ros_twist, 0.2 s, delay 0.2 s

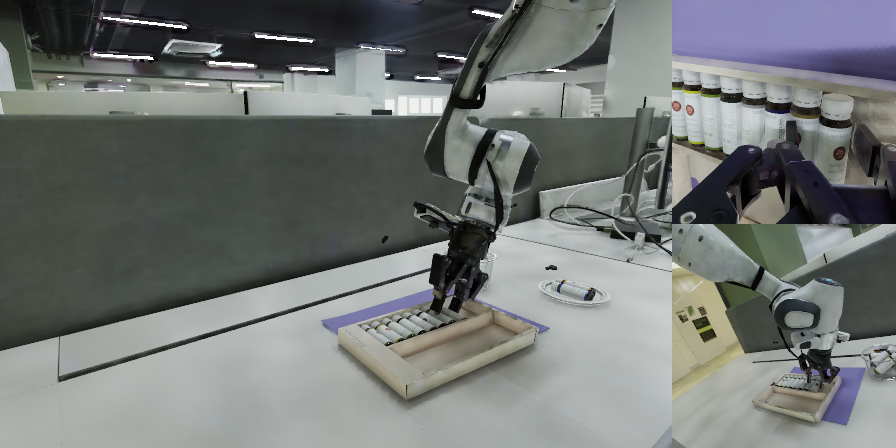R 598 -53 30, 5 45 -89, -7 -89 -45, 40. Camera 150 499 354, 80 -55 -22, -57 -82 -2

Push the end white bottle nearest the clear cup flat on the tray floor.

twist: {linear: {x: -0.001, y: 0.000, z: 0.002}, angular: {x: 0.00, y: 0.00, z: 0.00}}
gripper: {position: 0.040}
